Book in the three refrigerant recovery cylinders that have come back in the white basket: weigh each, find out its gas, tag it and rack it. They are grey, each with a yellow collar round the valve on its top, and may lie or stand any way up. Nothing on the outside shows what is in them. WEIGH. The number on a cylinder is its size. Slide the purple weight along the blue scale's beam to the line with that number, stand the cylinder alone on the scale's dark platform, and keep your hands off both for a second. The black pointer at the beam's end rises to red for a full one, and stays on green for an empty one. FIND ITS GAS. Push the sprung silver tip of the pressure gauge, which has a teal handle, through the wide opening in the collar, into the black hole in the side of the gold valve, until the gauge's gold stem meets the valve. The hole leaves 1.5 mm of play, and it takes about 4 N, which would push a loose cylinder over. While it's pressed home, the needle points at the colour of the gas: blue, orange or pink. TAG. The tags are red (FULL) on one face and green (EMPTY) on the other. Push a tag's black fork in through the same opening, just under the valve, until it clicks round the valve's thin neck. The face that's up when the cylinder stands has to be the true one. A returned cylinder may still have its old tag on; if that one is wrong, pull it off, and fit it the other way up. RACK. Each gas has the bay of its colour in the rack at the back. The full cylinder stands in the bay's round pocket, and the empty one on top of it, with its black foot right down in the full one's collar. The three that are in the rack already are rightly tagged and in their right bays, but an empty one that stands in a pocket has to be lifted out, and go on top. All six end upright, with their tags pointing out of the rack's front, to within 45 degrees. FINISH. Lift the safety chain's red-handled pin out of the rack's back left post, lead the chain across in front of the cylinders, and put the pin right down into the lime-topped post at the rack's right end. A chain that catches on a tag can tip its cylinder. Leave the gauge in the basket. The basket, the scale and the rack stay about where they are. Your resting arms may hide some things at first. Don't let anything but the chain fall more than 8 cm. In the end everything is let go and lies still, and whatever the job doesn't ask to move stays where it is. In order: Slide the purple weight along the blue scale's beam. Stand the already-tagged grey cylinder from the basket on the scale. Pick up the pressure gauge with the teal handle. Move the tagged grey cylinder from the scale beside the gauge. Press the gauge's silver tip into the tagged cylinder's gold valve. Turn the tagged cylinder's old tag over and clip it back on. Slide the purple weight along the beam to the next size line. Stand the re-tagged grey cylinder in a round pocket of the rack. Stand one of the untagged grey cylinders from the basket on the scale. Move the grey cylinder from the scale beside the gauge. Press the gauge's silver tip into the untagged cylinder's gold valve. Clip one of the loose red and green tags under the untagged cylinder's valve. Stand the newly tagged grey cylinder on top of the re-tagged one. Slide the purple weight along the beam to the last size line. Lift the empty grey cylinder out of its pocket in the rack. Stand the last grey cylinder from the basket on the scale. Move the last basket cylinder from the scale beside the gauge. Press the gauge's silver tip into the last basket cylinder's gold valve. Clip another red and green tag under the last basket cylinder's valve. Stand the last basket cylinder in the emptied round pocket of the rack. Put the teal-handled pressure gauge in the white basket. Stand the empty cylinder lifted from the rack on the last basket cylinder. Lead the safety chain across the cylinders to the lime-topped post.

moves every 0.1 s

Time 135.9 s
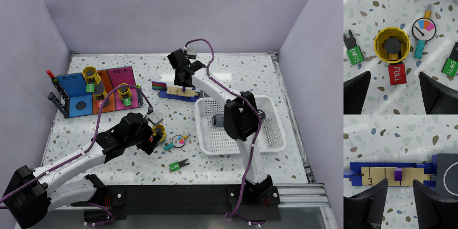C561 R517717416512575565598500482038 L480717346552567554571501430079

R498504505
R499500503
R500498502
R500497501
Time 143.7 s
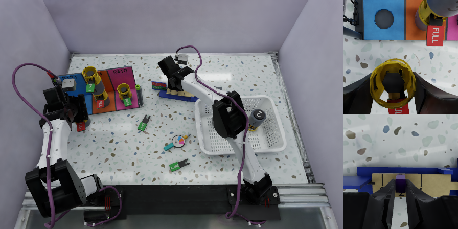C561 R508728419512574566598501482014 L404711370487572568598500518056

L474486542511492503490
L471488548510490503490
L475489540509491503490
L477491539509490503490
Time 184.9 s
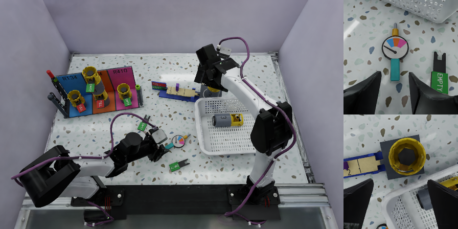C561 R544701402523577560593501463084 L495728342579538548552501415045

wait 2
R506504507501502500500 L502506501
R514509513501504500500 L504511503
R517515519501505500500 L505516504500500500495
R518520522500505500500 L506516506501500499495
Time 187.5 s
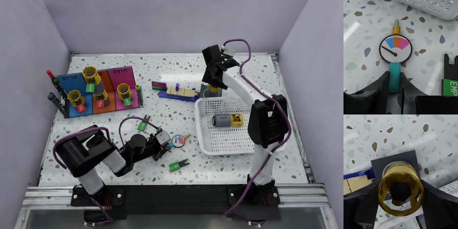C561 R551710410526578558591501459056 L498737345579536549552501415018

R495454498 L497504498499500501483
R494445496 L497504498499500501483
R496455493 L498504498499500501483
R492461486499503499490 L498497496
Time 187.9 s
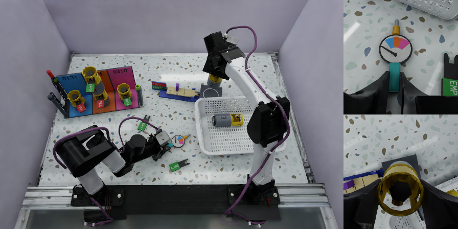C561 R550695412524576561591504459056 L498737345580536549552501415018

R489467480497503498490 L497489494
R489474481497503498490 L496489495
R485471478498504498490 L490481493499498501490
R483469475499505498490 L487477492499497501490
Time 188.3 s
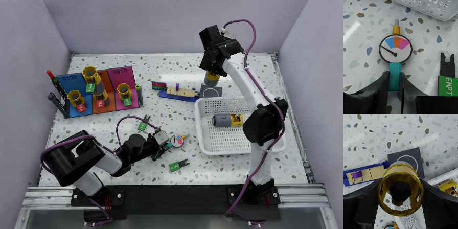C561 R545687409523577559591504459056 L496733344579536549553501415018

R476473471499506497490 L482479490499496501490
R470479466499506497490 L481479490499496500490
R472487464498507497490 L481490491497496502490
R474496464498507496490 L480497490495497503490
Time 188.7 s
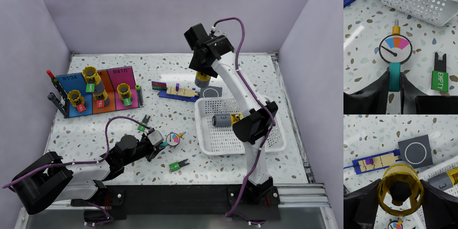C561 R533681402523577559591505458056 L492725341579533552554503416018

R476501465499508496490 L481497490495497503490
R476504465500508496490 L482496490496497502490
R484501475501507497490 L487498493496497502490
R483503478502507497490 L486498493496497502490
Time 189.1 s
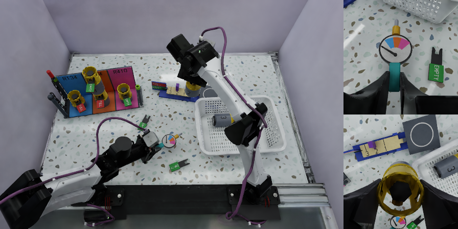C561 R523684393525579556590502457056 L488723338578534552555503416018

R483507479503508497490 L485499493496497502490
R479511476503508497490 L483494492497497501490
R485508479503506497490 L488493495498497499490
R484515478502506496490 L487496494497497500490
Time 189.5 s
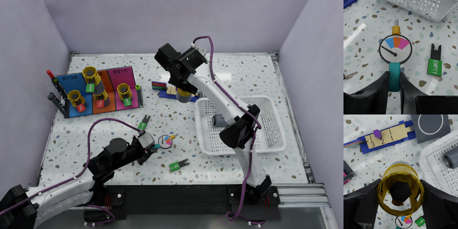C561 R514687387525579556589504454056 L484720336577534554556503417018

R487523480501506495490 L486499493496497501490
R485527480502507495490 L484497492496497501490
R490521485502506495490 L488494494497497500490
R487525486503505496490 L488493493497498500490
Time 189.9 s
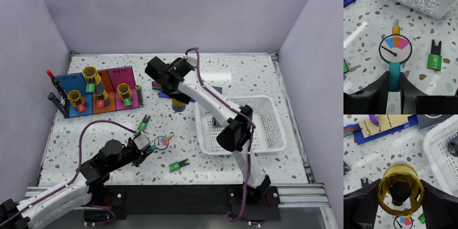C561 R509695381528580553587502451056 L480719334576535555558503418018

R488528489504505497490 L487493492496498500490
R491533489504506497490 L485490492497498500490
R491531490505505497490 L485482491499498498490
R493524494506504499490 L488480491
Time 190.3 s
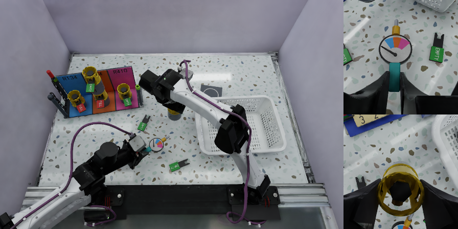C561 R505706378531580551586500449056 L475719332574537557560503420018

R496519498506504499490 L490479491499499498490
R501511500506503498490 L493483493
R503506500506503498490 L494483492
R504506499505502497490 L494482493499499497490
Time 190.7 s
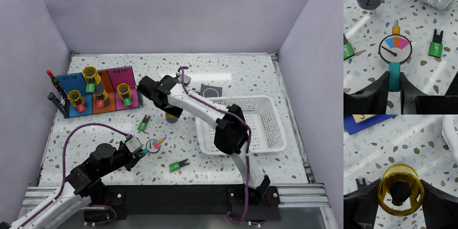C561 R503712378530580552585502447056 L472718330572539557561503421018

R505506498504502496490 L493479494500498497490
R506502497504501496490 L496479496501498496490
R505501498504501496490 L498481498501498496490
R506504496504501496490 L499483500501498496490
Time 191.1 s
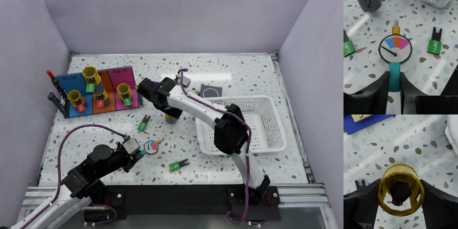C561 R502715378530580552585503447056 L471717329572539557561503421018

R506504496504501496490 L499483501501498496490
R507506496504502495490 L500482501501498496490
R506501496504501496490 L501481501501499495490
R506497497504501496490 L502481502502499495490
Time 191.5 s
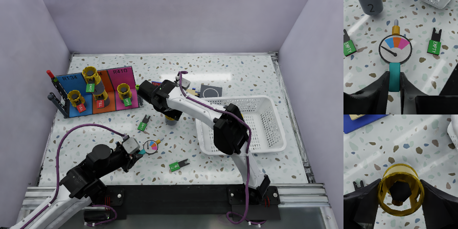C561 R502718378530580552584503446056 L471715329572538558562502421018

R507497497504501496490 L501487502501499497490
R508495497503501495490 L501495500
R508495496503501495490
R508495496503501495490
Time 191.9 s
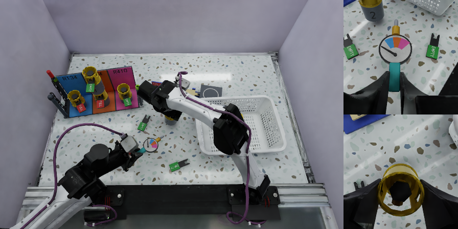C561 R502718378530579553584503446056 L471712329573536559562501422018

R508495497503501496490
R507495497502501496490
R507495498
R505494499
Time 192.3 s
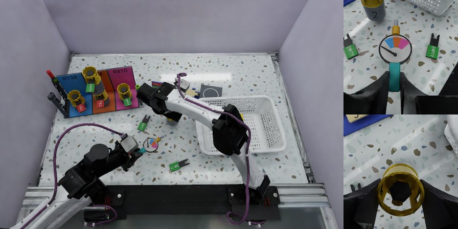C561 R503718377534577554584501446056 L471712329573536559562501422018

R503494499
R501495499
R500495500
R499495500
